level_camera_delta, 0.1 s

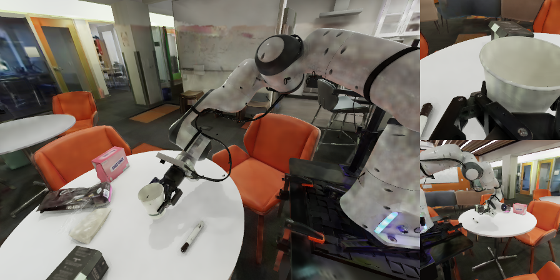R -232 497 417, -51 33 -79, -84 0 54, 76. Camera 587, -2 48 88, 100 4 0

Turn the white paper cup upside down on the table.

R500532502501498500501
